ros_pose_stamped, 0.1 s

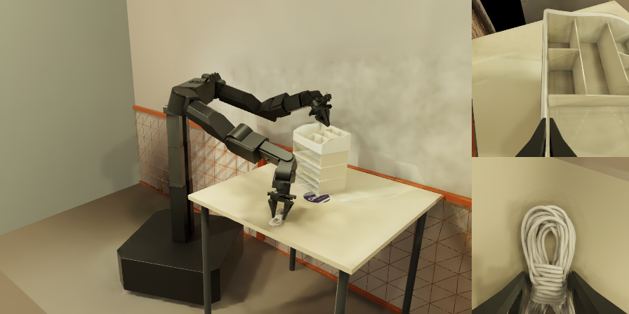R 650 -528 13, -5 -31 -95, -98 18 -1, 42. L 784 -50 273, 51 -60 -62, -77 -64 -1, 3. Base. Camera 892 -1984 798, -26 90 -34, 96 28 0
right_pose: {position: {x: 0.6503, y: -0.5282, z: 0.0133}, orientation: {x: 0.630, y: -0.760, z: 0.105, w: 0.121}}
right_gripper: {position: 0.0421}
left_pose: {position: {x: 0.7837, y: -0.0496, z: 0.2725}, orientation: {x: 0.815, y: -0.384, z: 0.396, w: 0.181}}
left_gripper: {position: 0.0029}
base: {forward: 0.0000, left: 0.0000, turn_left: 0.000}

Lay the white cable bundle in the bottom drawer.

right_pose: {position: {x: 0.6495, y: -0.5255, z: 0.0093}, orientation: {x: 0.636, y: -0.756, z: 0.097, w: 0.118}}
right_gripper: {position: 0.0268}
left_pose: {position: {x: 0.7811, y: -0.0507, z: 0.2635}, orientation: {x: 0.818, y: -0.387, z: 0.385, w: 0.181}}
left_gripper: {position: 0.0000}
